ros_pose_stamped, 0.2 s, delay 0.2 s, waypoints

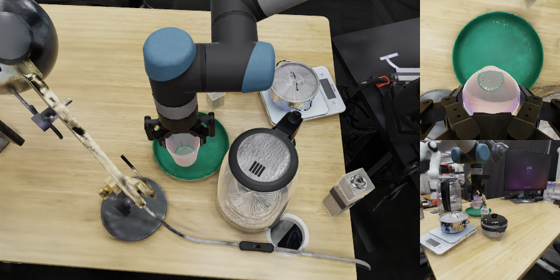R 596 182 103, 0 1 -100, -99 -13 0, 71. Camera 509 521 789, 4 -45 -89, -100 -7 -1
pose: {position: {x: 0.5961, y: 0.1818, z: 0.1028}, orientation: {x: -0.753, y: 0.658, z: 0.002, w: 0.002}}
gripper: {position: 0.0706}

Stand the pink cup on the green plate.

pose: {position: {x: 0.6000, y: 0.1841, z: 0.0768}, orientation: {x: -0.752, y: 0.659, z: 0.003, w: 0.000}}
gripper: {position: 0.0359}
